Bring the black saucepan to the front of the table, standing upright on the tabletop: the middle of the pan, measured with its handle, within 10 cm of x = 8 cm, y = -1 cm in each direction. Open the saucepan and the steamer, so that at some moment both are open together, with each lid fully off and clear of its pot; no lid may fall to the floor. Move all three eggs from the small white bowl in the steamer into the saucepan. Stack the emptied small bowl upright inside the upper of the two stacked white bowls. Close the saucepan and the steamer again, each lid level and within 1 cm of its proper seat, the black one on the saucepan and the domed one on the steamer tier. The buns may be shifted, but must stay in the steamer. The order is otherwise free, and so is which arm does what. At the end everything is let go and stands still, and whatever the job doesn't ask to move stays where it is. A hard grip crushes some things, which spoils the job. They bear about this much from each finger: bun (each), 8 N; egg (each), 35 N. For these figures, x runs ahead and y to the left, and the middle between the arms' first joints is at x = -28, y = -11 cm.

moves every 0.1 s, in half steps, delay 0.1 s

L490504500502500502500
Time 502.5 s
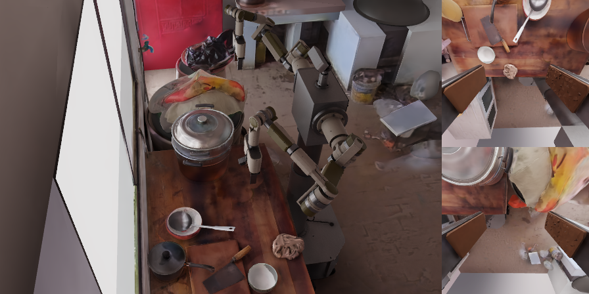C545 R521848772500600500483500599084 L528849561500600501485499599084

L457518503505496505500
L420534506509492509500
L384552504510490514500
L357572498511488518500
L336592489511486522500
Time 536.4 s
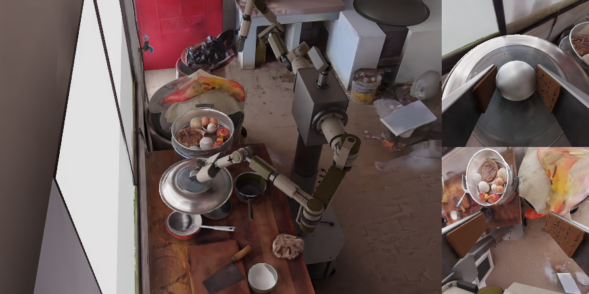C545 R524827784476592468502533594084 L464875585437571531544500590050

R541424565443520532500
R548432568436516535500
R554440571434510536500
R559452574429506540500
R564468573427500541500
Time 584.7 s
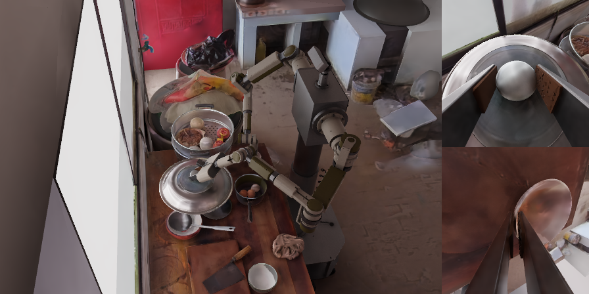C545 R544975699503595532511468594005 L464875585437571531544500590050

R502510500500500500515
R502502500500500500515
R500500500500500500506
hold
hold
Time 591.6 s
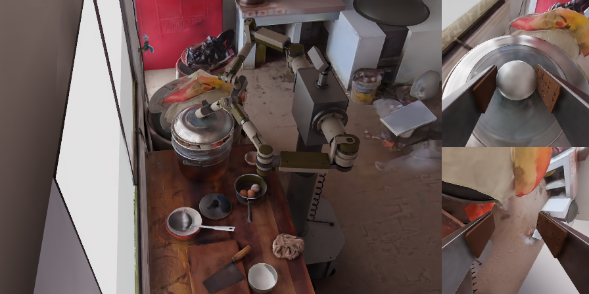C545 R530909779518579558544440567059 L469884706461571559583500555050

L500522500
L500522500
L500520500
L502520500
L500520500
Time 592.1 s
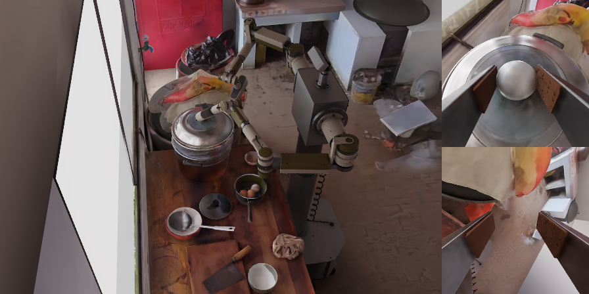C545 R530909779518579558544440567059 L469889706461571559583500555050

L500512500
L500512500
L500514500
L500514500
L500508500500500500519
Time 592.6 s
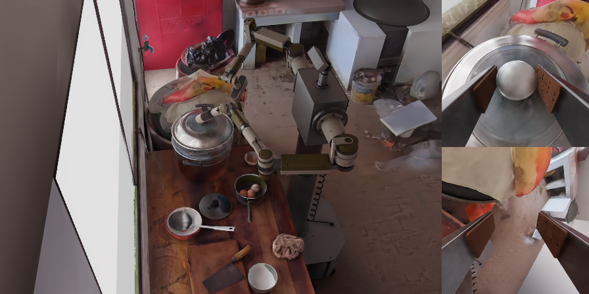C545 R530909779518579558544440567059 L469893706461571559583499556050

L500502500500500500519
L500500500500500500513
hold
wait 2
L502488500500500500494
L500476500500500500494
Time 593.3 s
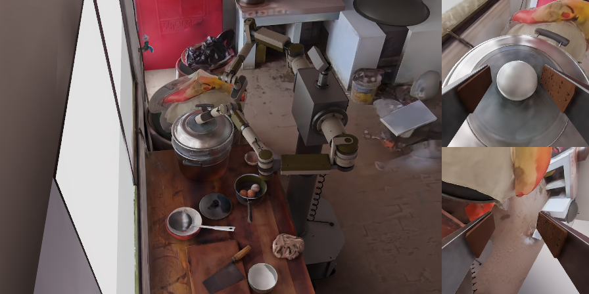C545 R530909779518579558544440567059 L468893706461571559583500556067

L498470500
L500470500
L500480500
L500492500
hold
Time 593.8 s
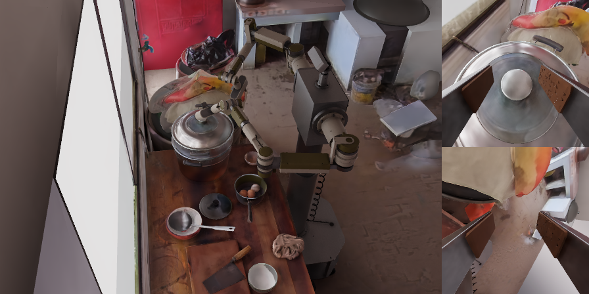C545 R530909779518579558544440567059 L468887706461571559583500555063

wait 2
L493496483498498500500
L473490437496494501500
L454480382495488503500
L441470333495482503500
L443462305493478503500
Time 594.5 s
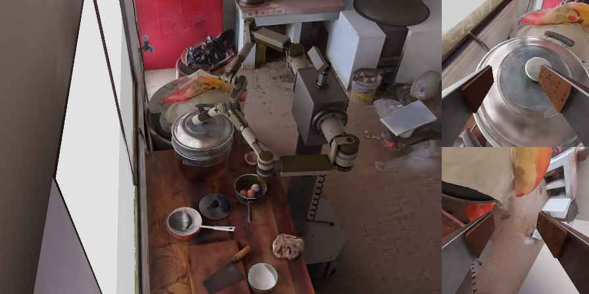C545 R530909779518579558544440567059 L463884689457572555580503560063

L456458301493478503500
L469460319493480505500
L482466354495484503500
L492478410498490502500
L496492461
